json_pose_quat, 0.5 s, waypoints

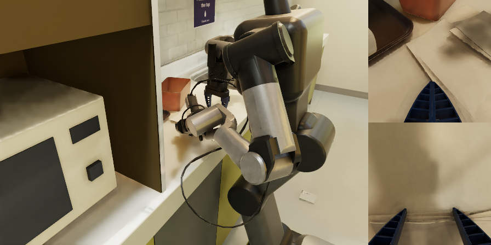R 271 -150 13, 0 -3 -100, -97 22 0, 71. L 298 58 9, 64 -54 -55, -65 -76 -1, 0. Camera -229 878 554, 48 -74 -47, -84 -55 0
{"right": {"position": [0.271, -0.150, 0.013], "rotation": [0.011, 0.623, -0.782, 0.012], "gripper": 0.071}, "left": {"position": [0.298, 0.058, 0.009], "rotation": [0.160, 0.825, -0.308, 0.446], "gripper": 0.000}}

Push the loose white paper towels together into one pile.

{"right": {"position": [0.269, -0.140, 0.013], "rotation": [0.008, 0.601, -0.799, 0.008], "gripper": 0.070}, "left": {"position": [0.297, 0.039, 0.010], "rotation": [0.174, 0.817, -0.325, 0.443]}}
